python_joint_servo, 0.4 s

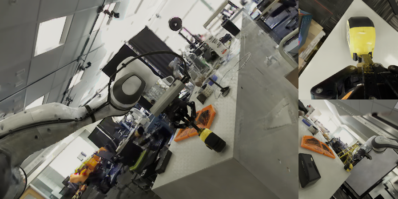R joints 18 13 -21 -102 5 113 -59, 612 -13 102, -2 -1 -100, -80 60 1, 0. Camera 229 -534 345, 55 83 -7, 52 -41 -75
arm.servo_j([0.310, 0.231, -0.361, -1.778, 0.085, 1.968, -1.023])
arm.gripper.move(0.000)

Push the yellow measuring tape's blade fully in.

arm.servo_j([0.307, 0.232, -0.357, -1.830, 0.090, 2.044, -1.033])
